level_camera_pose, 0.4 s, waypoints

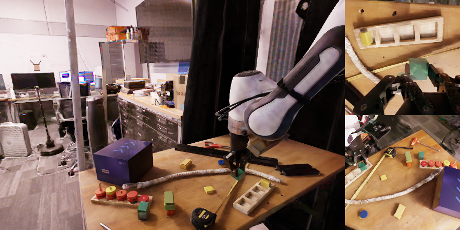R 222 361 604, 5 98 20, -84 15 -53, 31. Camera 469, -1 25 97, 100 2 0
R555590401505598520416515447031

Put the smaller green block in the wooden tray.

R577600404501596527427519435017
